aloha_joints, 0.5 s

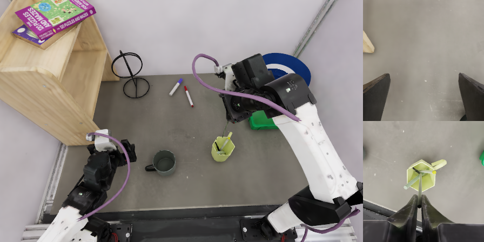R joints 26 97 121 -82 2 1, 322 -152 304, 47 22 -86, 42 -91 0, 4. L joints -22 48 25 -1 -18 -18, 293 239 144, 92 -2 -39, 5 -99 16, 86. Camera 12 7 834, 49 -1 -87, -3 -100 -1
[-0.384, 0.829, 0.431, -0.016, -0.322, -0.313, 1.00, 0.462, 1.701, 2.116, -1.431, 0.034, 0.025, 0.05]

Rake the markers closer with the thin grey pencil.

[-0.384, 0.829, 0.431, -0.016, -0.322, -0.313, 1.00, 0.450, 1.564, 1.541, -0.953, 0.016, 0.003, 0.00]
